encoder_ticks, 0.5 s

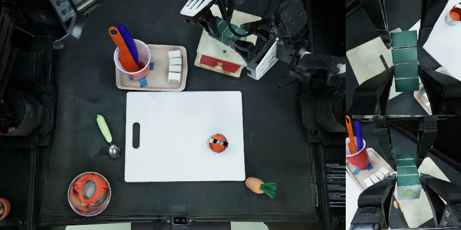R joints -10 -26 53 -85 28 101, 158 -139 210, 60 67 -44, 74 -67 -1, 37. L joints 30 47 -57 -37 87 68, 187 -106 187, -43 -45 -78, -74 67 2, 37. Camera -99 17 713, 14 0 -99, -1 -100 0
1931,1752,2654,1082,2368,3196,37,2394,2579,1397,1623,3035,2826,37

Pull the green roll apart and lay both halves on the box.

1944,1747,2666,1104,2368,3178,20,2390,2565,1427,1610,3013,2844,20
